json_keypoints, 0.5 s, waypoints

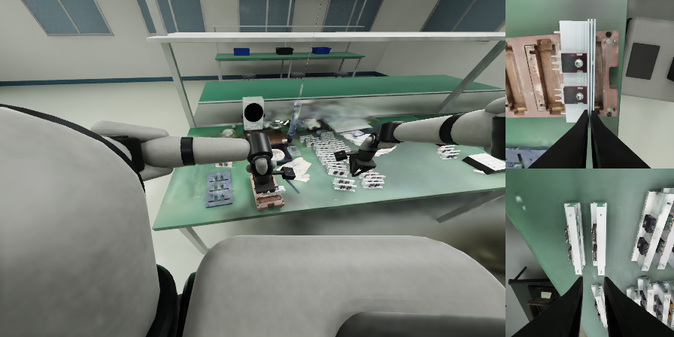R 501 -408 86, -8 -4 -100, 98 -20 -7, 20. L 388 9 105, 9 -15 -98, -99 -12 -8, 3. Base. Camera 62 59 567, 70 0 -72, 0 -100 0
{"right": {"points": [509.8, -403.3, 205.8, 480.9, -403.7, 87.5, 520.4, -411.7, 84.8]}, "left": {"points": [376.9, 27.3, 223.3, 377.0, 7.7, 104.4, 399.6, 10.5, 106.2]}, "base": [0.0, 0.0, 0.000]}

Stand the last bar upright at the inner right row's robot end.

{"right": {"points": [542.9, -311.5, 257.1, 487.0, -283.2, 152.6, 524.3, -296.1, 137.7]}, "left": {"points": [385.6, -15.0, 222.9, 433.4, -43.5, 116.1, 449.9, -47.8, 126.6]}, "base": [0.0, 0.0, 0.001]}
